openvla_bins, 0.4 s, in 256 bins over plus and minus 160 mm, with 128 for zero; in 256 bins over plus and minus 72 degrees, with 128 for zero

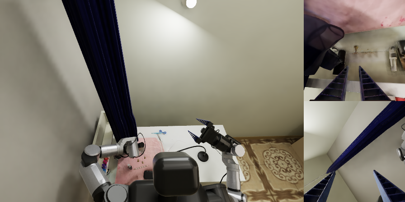R 245 145 880, -84 -55 0, -55 83 5, 84. L -293 396 1146, -58 40 71, -24 75 -62, 25. Camera 1184, -1 -68 -73

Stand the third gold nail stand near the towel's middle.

128 128 128 128 128 128 209 120 138 140 128 124 127 64
